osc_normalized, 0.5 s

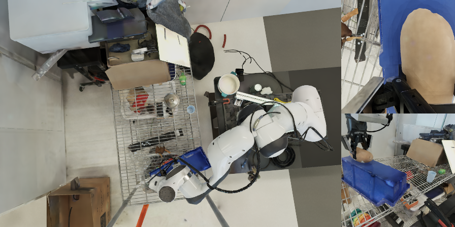R 656 314 159, -1 0 -100, -43 90 0, 50. Camera 633 78 1524, 0 -9 -100, -100 4 0

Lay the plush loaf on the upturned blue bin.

[-0.001, -0.004, -0.056, -0.002, -0.004, -0.001, -1.00]
